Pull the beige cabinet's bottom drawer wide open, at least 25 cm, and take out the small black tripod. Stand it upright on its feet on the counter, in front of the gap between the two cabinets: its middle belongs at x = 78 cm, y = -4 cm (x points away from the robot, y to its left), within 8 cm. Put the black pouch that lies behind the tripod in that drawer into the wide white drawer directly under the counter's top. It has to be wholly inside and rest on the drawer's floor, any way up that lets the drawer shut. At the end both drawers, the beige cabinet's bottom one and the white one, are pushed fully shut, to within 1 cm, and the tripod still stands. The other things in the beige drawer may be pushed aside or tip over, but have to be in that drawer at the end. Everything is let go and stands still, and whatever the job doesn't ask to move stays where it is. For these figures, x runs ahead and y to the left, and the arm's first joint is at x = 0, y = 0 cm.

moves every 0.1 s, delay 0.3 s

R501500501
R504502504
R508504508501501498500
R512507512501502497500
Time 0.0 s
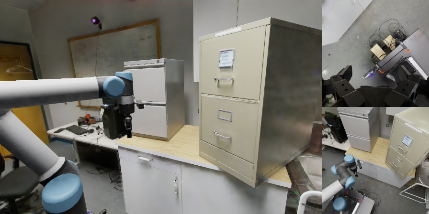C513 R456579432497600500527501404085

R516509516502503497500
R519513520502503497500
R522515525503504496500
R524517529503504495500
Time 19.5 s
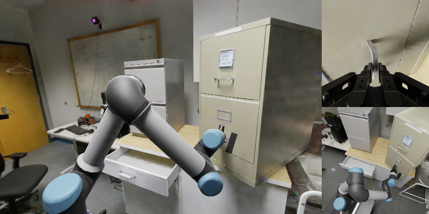C513 R577595448542535584466592479011

R484501491
R484501491
R484501491
R484501491
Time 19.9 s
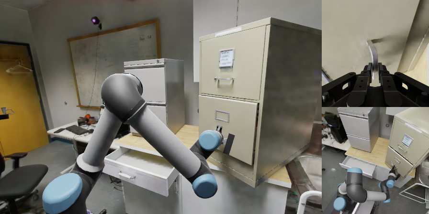C513 R572595446542535584466591479011

R484501491
R485501492
R485501492
R489501494
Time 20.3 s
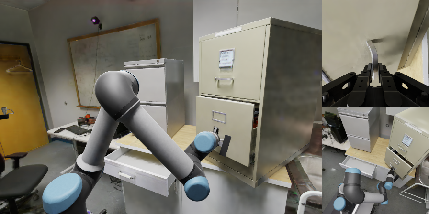C513 R567595443542535584466591479011

R488501494
R487501493
R484501491
R484501491
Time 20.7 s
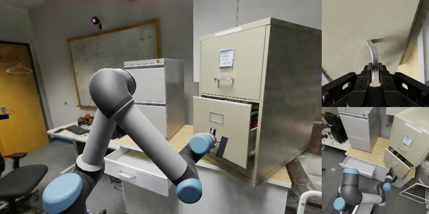C513 R563595440542535584466592479011

R484501491
R484501491
R484501492
R484501492
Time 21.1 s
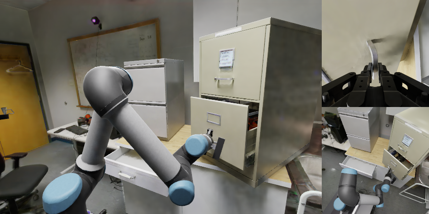C513 R557595437542535584466592479011

R488501494
R488501494
R487501493
R484501492
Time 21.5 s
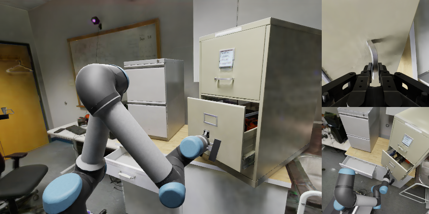C513 R553595434542535584466592479011

R484501492
R484501492
R484501492
R484501492
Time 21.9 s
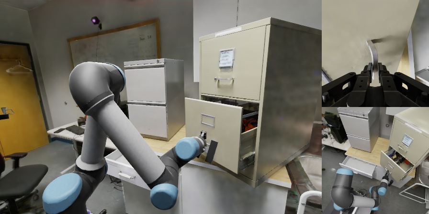C513 R549595431542535584466592479011

R484501492
R488501494
R488501494
R487501494
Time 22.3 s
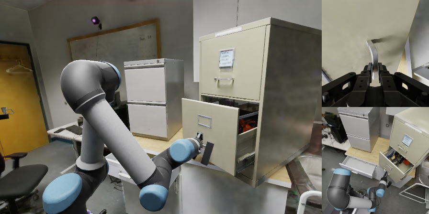C513 R544595428542535584466592479011

R484501492
R484501492
R484501492
R484501492
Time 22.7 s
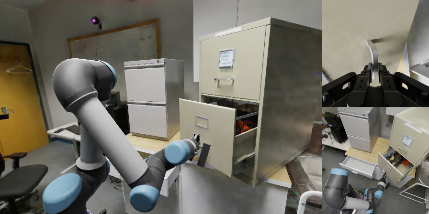C513 R540595426542535584466591479011

R484501492
R484501492
R488501495
R488501495
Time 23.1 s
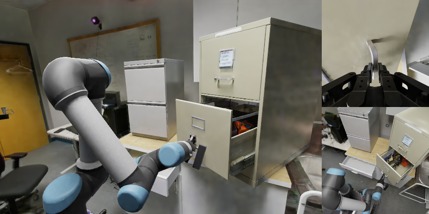C513 R534595423542535584466591479011

R487501494
R484501492
R484501492
R484501492
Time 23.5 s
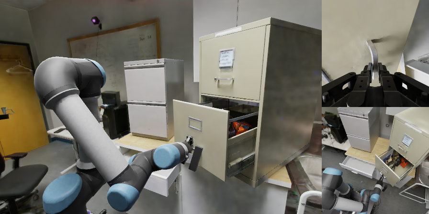C513 R530595420542535584466591479011

R484501492
R485501493
R485501493
R488501495
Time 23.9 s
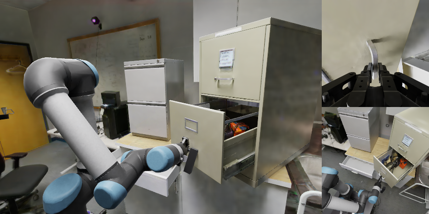C513 R525595417542535584466591479011

R488501495
R487501494
R484501493
R484501492
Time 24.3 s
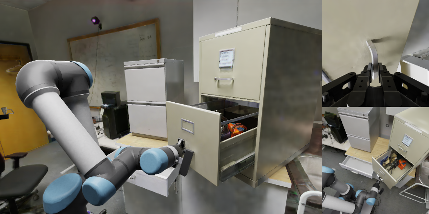C513 R521595414542535584466591479011

R485501493
R485501493
R485501493
R484501492
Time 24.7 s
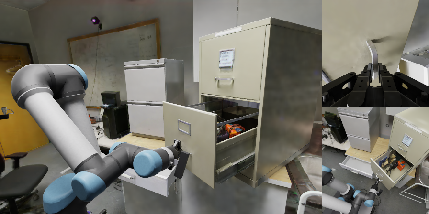C513 R516595411542535584466591479011

R488501495
R488501495
R488501494
R485501493
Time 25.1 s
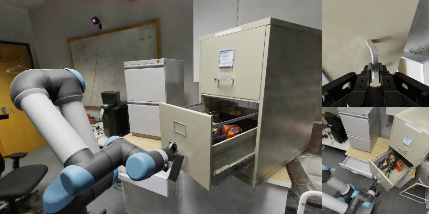C513 R511595408542535584466591479011

R485501493
R485501493
R484501493
R484501493
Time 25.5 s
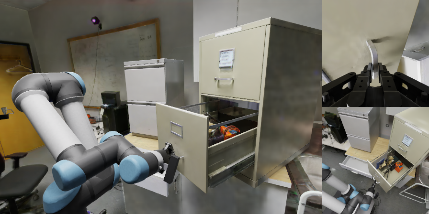C513 R507595406542535584466592479011

R484501493
R488501495
R490501496
R491501497
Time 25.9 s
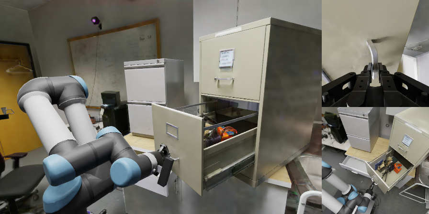C513 R502595403542535583466592479011

R492501498
R494501499
R496501500500499501517
R497501500500499501517
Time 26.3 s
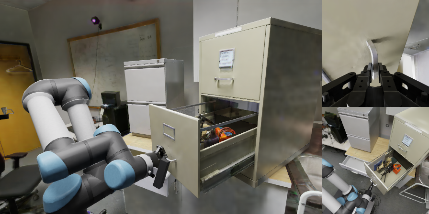C513 R499595401543535583466592479011

R490494496500499501517
R482487492500500501508
R481471487497498499540
R486460487493496497540
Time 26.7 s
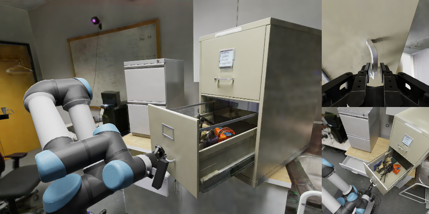C513 R496594400542535584465591479028

R494446487488492494540
R498442489485491493530
R503438491484490493518
R506438493485491494505
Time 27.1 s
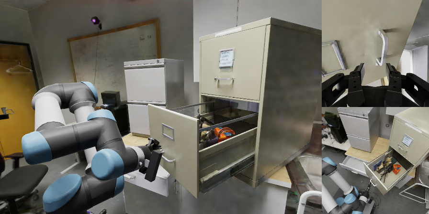C513 R492578395538542582471590468059

R509438494485490494500
R510439494485490493500
R512439496484490493500
R513439497484490493500
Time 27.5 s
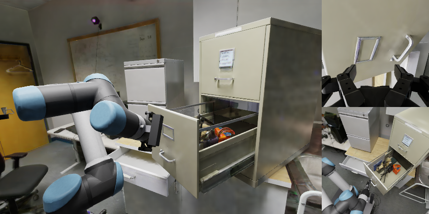C513 R495555392533554577485584448070

R518447503483490493500
R522456507483489493500
R527464513483489493500
R530467515483489493500
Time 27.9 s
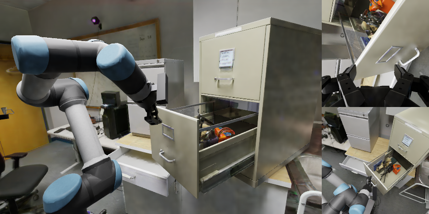C513 R499536392530565570498573432070

R520481511489494496500
R509493505495497498500
hold
hold
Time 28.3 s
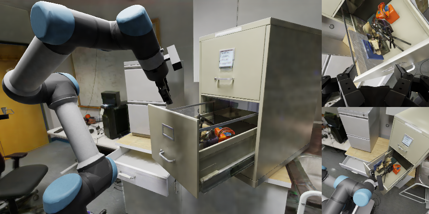C513 R509524397528576559514558419070

hold
hold
R503504500499499501500
R510511503493494503500
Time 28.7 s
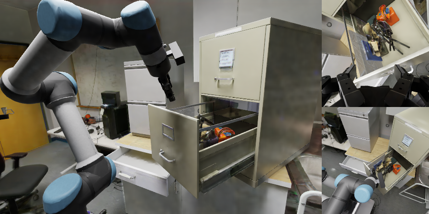C513 R509524397528576559514557419070

R522521508485488504500
R536531517477482504500
R548537527473480502500
R556540541471479499500
R558538553472481496500
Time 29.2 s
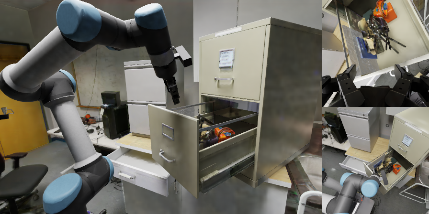C513 R515530399518585549523545413070

R553535560475484493500
R541527557481488492500
R525517541488492494500
R511507520495496497500
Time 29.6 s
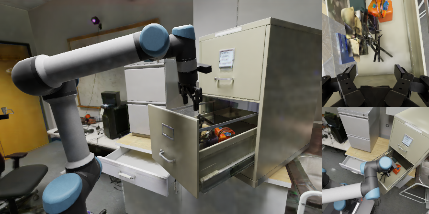C513 R537546419515597517547508412070

R503501505
hold
hold
hold
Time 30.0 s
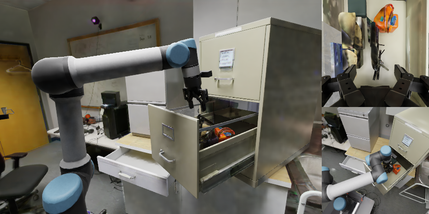C513 R541549427518598511552500414070

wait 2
R502506501
R503511502
R503516502
R502517502
R502516502
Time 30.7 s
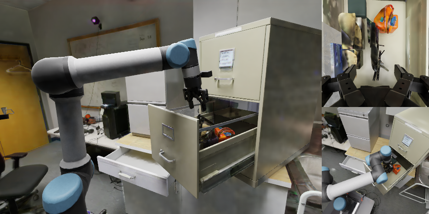C513 R542551427518598511552500414070

R502517502
R502517502
R502519502
R503519502
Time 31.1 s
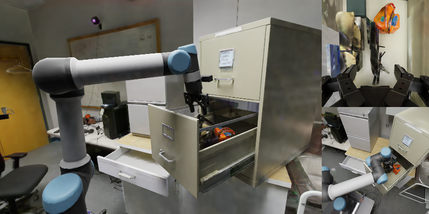C513 R543555428519598511552500415070

R502517501500501501500
R501514501500501501486
R501511501500501501486
R501509501500500501477
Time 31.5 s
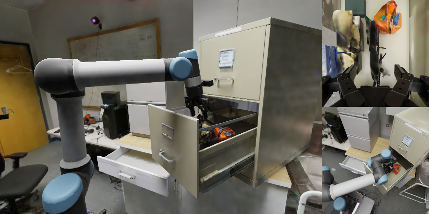C513 R544561429518598511551500414070

R500507500500500501490
R499505500500500501460
R499504500500500500460
R500503500500500500460
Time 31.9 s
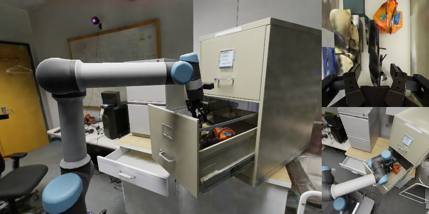C513 R544563429518598511551500414047

R500503500500500500469
R499502500500500501470
R499502500500500501470
R499502500
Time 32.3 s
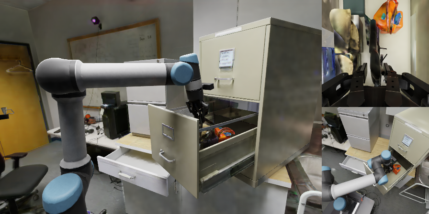C513 R544563429519598511551500414030

hold
hold
hold
R500496499
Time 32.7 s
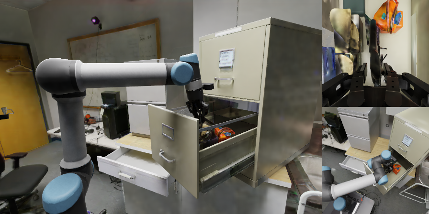C513 R544563429518598511551500414030

R500490499
R499469499501500498490
R499451499502500495490
R498436500504500493490
R497434500504500493490
R493433505505499492490
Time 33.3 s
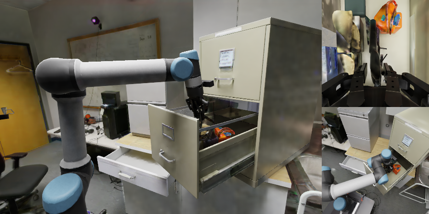C513 R544552429521597513551500414030

R490433509505498491490
R485436517506495490490
R482438522507492490490
R478441527507491490490
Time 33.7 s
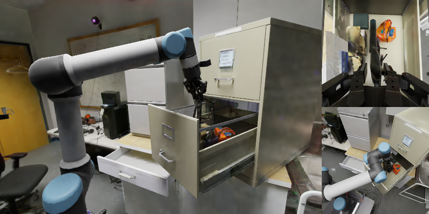C513 R542529431529594519553501415030

R476441529507491490490
R474444531507491490490
R473446533507491490490
R471449536505488492490
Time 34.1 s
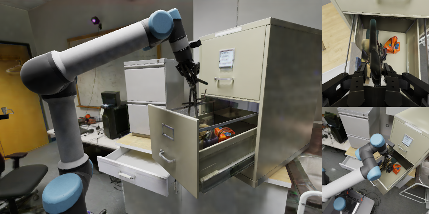C513 R535512439536589529560501420030

R469451538503484495490
R467456540502481497490
R466460542501480499490
R465463544501480499490
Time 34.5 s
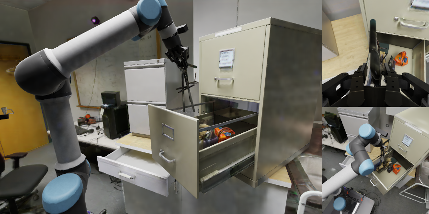C513 R526494452539583540572500430030

R465464544500479500490
R465466544500479500490
R465465544500479500490
R477477528501487499490
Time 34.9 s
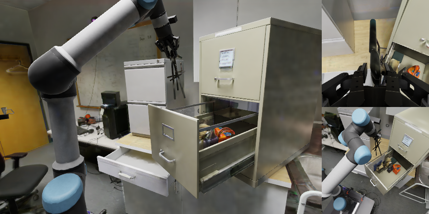C513 R513481467528582550587500451030

R490489512501495499490
R499498500
R498497500
R498498500
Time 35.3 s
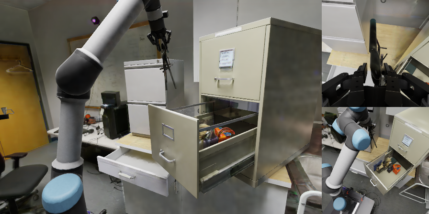C513 R505473478518582554594501467030

R498497500
R499497499
hold
hold
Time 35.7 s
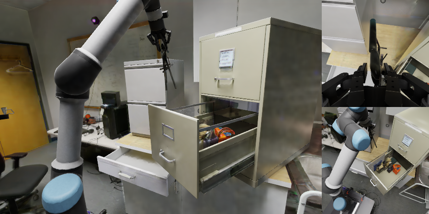C513 R504472479519582554594500467030

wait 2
R501503501499499500490
R505510505498496499490
R511523512496492498490
R517536518494488497490
R521549524492484497490
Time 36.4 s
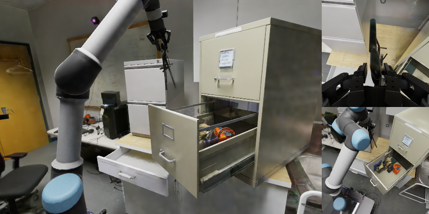C513 R505474479518583554595499470030

R523561528490480497490
R523571532489477496490
R522581535489475496490
R518588536489473496490
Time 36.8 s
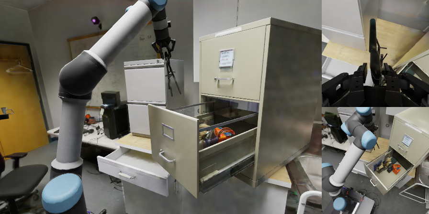C513 R512492488511587548599492491030

R514595535488470497490
R508599533489469497490
R504602531489468498490
R498602528490468499490
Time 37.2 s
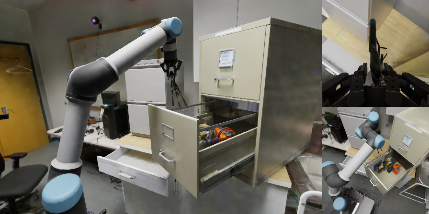C513 R518519499502592539597488522030

R493599524491468499490
R488595519492470500490
R485589515493472501490
R484581511494475501490
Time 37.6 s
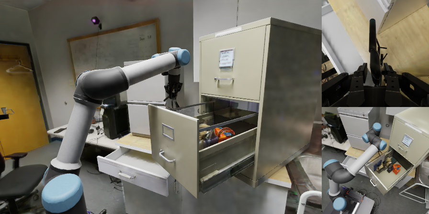C513 R517555509491596526580491560030

R484570508495478502490
R486557505496482501490
R489543503497486502490
R492529501498491501490
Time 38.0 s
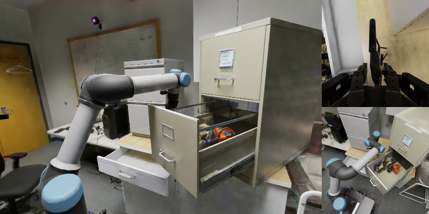C513 R511586514484598513554497584030

R496515500499496501490
R498506500
R500503500
R500503500
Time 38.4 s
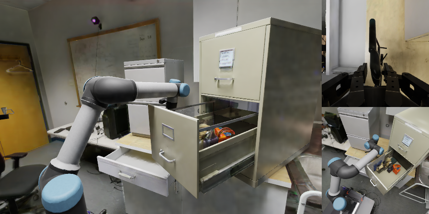C513 R509595515481598510545500589030

R500503500
R500502500
hold
hold
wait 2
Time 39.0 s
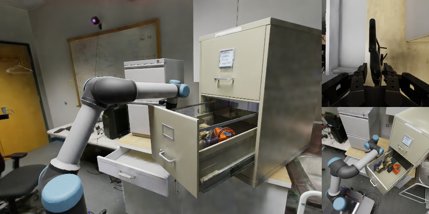C513 R509596515481598510545500589030

hold
R500501500
R500502500
R500503500
R500504500
R500504500
R500504500
R499504500
R499504499
R499504499
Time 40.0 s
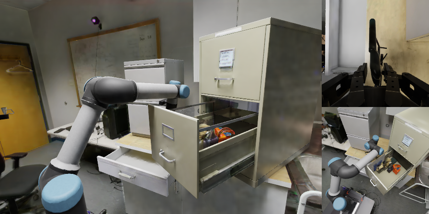C513 R509597515481598510545500589030

R500504500
R500503500
R500503500
R500500500
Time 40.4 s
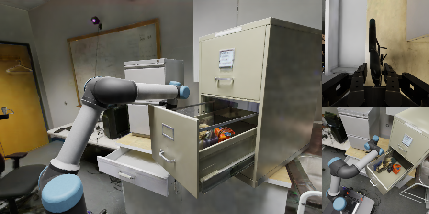C513 R509598515481598510545500589030

hold
hold
hold
hold
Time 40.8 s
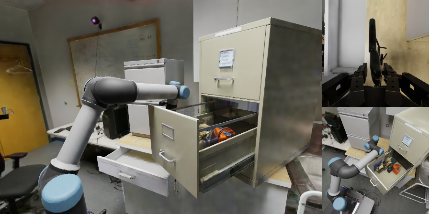C513 R509597515481598510545500589030

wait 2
R500501500500500500540
R500500500500500500540
R500500500500500500540
R500500500500500500533
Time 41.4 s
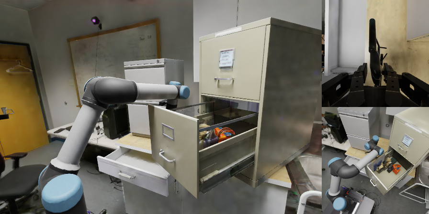C513 R509598515481598510545500589030

R500500500500500500521
R500500500500500500508
hold
hold
